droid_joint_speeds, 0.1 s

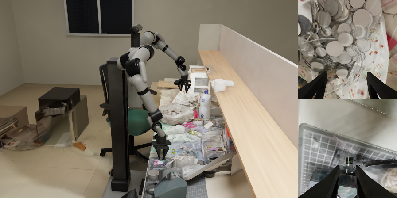R joints -27 88 -77 -99 -33 5 -26, 238 -453 25, 4 -14 -99, 94 33 -1, 22. L joints -53 80 -75 -93 -31 -26 -45, 370 395 149, 1 1 -100, -77 64 0, 57. Torso joints 685. Base. Camera 304 -1765 856, -10 93 -34, 99 10 0

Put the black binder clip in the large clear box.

[0.05, -0.07, 0.05, 0.11, -0.01, -0.01, 0.02, 0.74, 0.00, 0.00, 0.00, 0.00, 0.00, 0.00, 0.00, 0.36, 0.000, 0.000, 0.000, 0.00]
